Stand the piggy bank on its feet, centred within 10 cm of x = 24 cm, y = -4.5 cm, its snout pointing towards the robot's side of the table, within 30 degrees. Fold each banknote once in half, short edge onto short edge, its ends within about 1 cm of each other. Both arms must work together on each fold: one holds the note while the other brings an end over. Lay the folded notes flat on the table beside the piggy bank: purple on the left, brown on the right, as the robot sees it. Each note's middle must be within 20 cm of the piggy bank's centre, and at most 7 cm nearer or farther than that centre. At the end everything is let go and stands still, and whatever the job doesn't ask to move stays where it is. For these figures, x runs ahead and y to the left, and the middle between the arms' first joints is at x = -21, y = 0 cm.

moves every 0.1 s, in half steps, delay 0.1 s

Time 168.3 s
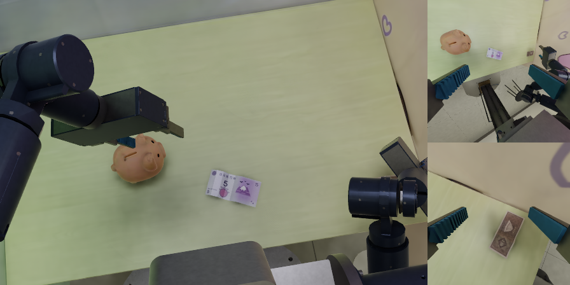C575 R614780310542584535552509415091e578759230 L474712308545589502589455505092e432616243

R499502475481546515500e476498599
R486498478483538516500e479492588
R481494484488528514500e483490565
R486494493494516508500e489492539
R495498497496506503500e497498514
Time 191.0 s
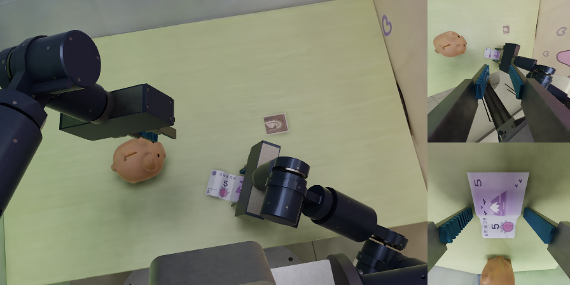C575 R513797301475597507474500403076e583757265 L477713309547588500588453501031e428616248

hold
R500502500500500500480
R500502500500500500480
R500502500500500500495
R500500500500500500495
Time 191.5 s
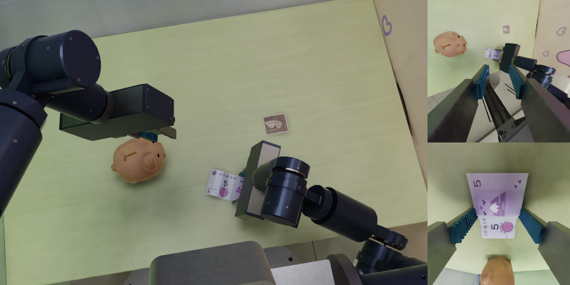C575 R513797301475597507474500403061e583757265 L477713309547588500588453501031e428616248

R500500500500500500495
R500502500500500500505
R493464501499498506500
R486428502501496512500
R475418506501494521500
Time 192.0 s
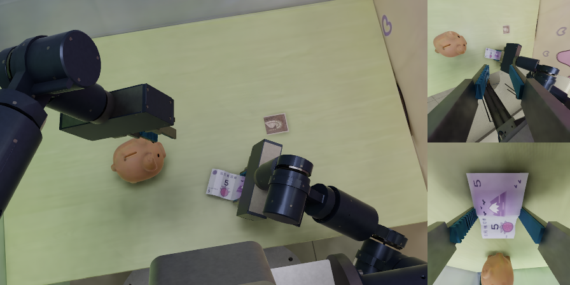C575 R512793301473596506475499403061e582757266 L477713309547588500588453501031e428616248

R470420507500492527500
R464422509501492530500
R461424507502492532500
R460428509501492534500
R458434508501492534500
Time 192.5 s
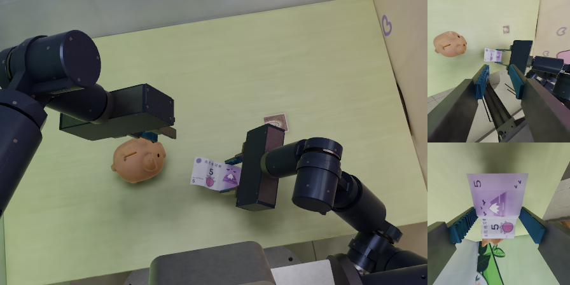C575 R502770303445583504484494401061e579755269 L477713309547588500588453501031e428616248

R458438508503492535500
R458442508503492535500
R458448508504494533500
R460452509504494533500
R461456507505494536500
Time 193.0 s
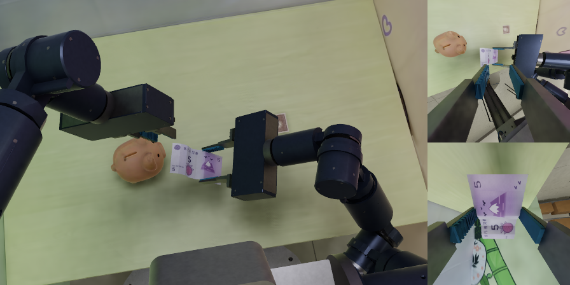C575 R491755306423564502493495400061e580756267 L477713309547588500588453501031e428616248

R459460506505494536500
R463466506504496533500
R466470506504496533500
R471476506505496536500e516510472
R475480506505496536500e519510471
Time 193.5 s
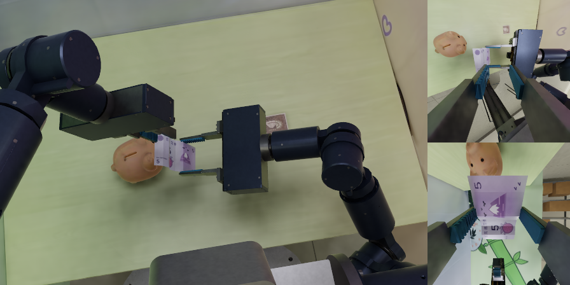C575 R481744308406534500500500400061e581759260 L477713309547588500588453501031e428616248

R489494504500498518500
hold
hold
hold
L518538504e510514516
L547606505e530538544
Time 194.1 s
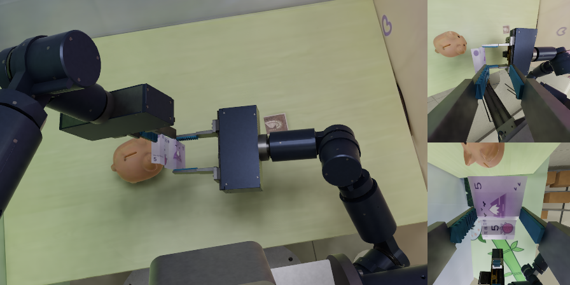C575 R478743308403523499501501400061e583760256 L477715309547588500588453501031e429617249

L550616498e534544544
L523558494e516522521
L504510496
hold
hold
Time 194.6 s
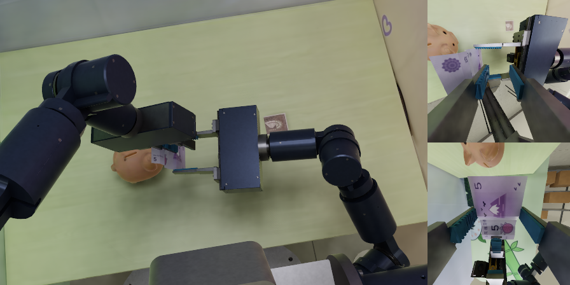C575 R478743308403523499501501400061e583760256 L484732309547588499588453501031e433623256

hold
L482512500e489500508
L447536499e470498521
L440538495e467500522
L471518495e482500509
L496504500
hold
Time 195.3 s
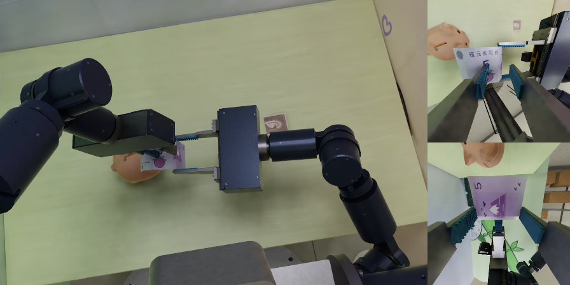C575 R478743308403523499501501400061e583760256 L475737308547588500588453501031e428622258

hold
hold
L506510501e504504504
L518526500e512514512
L521528499e512516512
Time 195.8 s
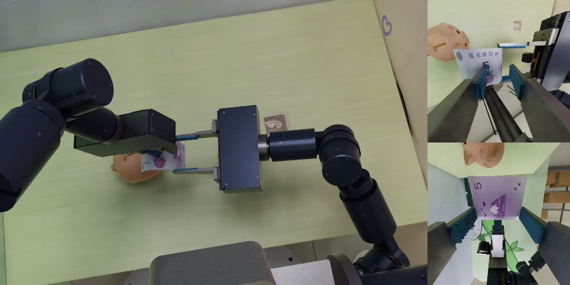C575 R478743308403523499501501400061e583760256 L476739308547588500588453501031e429623259

L510516498e506508505
L503504499
hold
hold
hold
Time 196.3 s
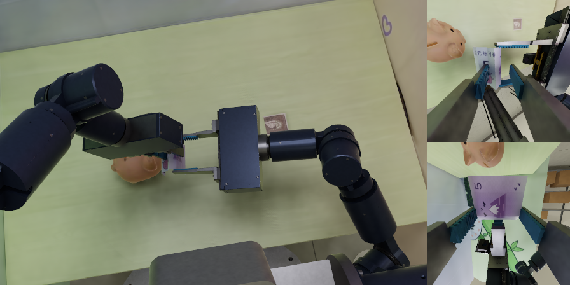C575 R478743308403523499501501400061e583760256 L479741308547588500588453501031e430625260

hold
L513524502e510514512
L541568502e527542531
L548574497e531548533
L523538494e515524514
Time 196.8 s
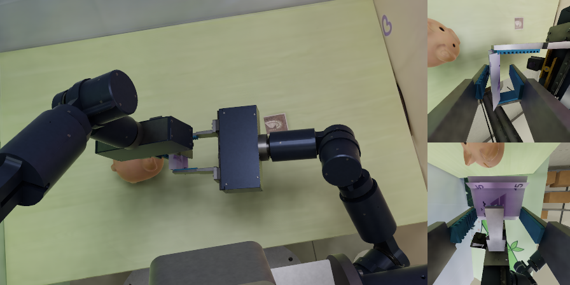C575 R478743308403523499501501400061e583760256 L484750309547588500588453501031e433629264

L504508497
hold
hold
hold
L500500500500500500468
L500500500500500500468
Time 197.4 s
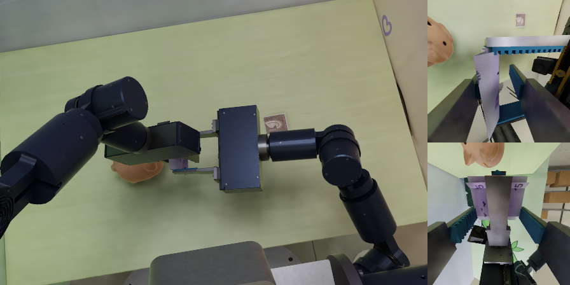C575 R478743308403523499501501400061e583760256 L485753308547588500588453501022e435632265

L500500500500500500487
L502500501500500500488
L500500500500500500488
L500500500500500500488
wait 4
L500498500500500500516
L498498499500500500516
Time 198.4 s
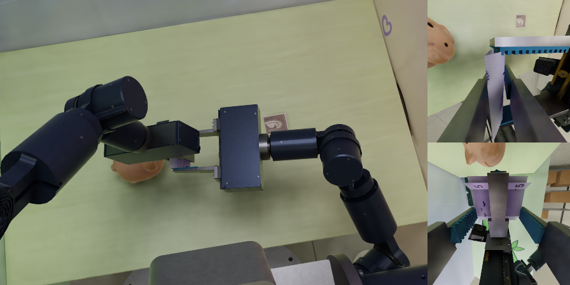C575 R478742309403522500501501400061e583760256 L485753309547588500588453501016e435632265

L494490499500500500507
L491482500
L493488501
L497496501e489496504
Le491498505
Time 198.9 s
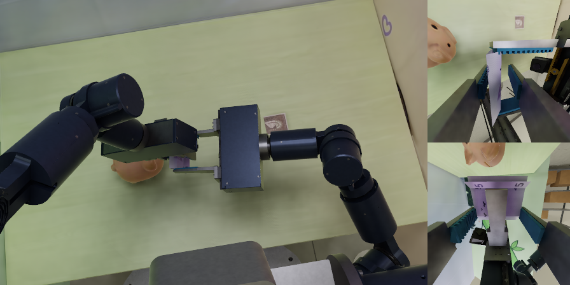C575 R478742309403522500501501400061e583760256 L485751309547588500588453501028e434631264

hold
hold
hold
L500500500500500500472
L500500500500500500472
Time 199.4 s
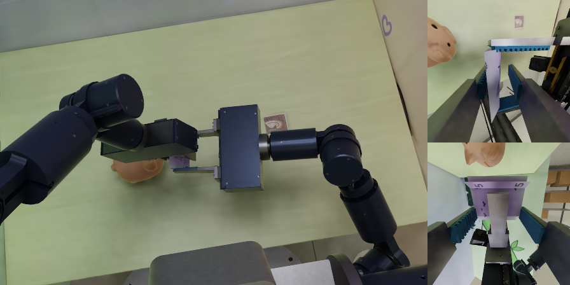C575 R478742309403522500501501400061e583760256 L484751308547588500588453501019e433630265

L500500500500500500490
hold
hold
hold
hold
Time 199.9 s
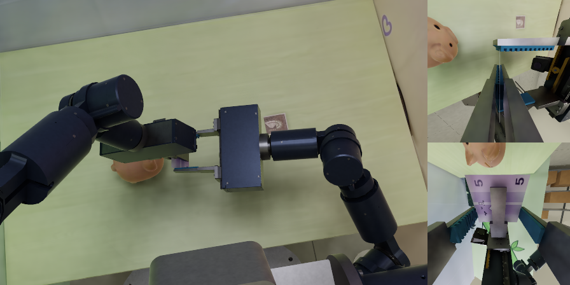C575 R479743309403523500501501400061e583760256 L484751309546589500589454501000e433630265

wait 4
L500498500500500500540
L498496499500500500540
L487478500500500500540
L476458499500500500540
L469442500500500500538
L463432502500500500517
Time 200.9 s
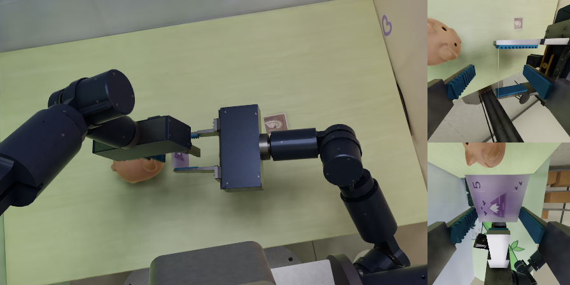C575 R479743309403523500501501400061e583760256 L481745308547588500588453501082e431627262

L454420502502500505500
L448410501501500512500
L439410501501500521500
L436414499500502527500e536484440
L438424499502502523500e535494452
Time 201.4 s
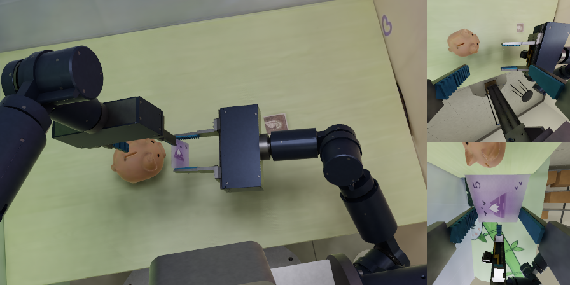C575 R479743309403523500501501400061e583760256 L467722308537593499593463501092e429617250

L440432499501500521500
L466464501499500511500
L491492500
hold
hold
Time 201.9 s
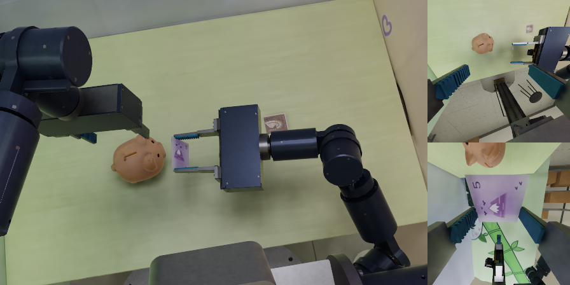C575 R479743309403523500501501400061e583759258 L458711308526597499597474500092e433616243

R495502497501498498500e498498508
R479510492500490491500e493492532
R464520487498484481500e486480564
R458530486499480470500e482468587
R463542493502478461500e476454604
R476550508503482453500e473440609
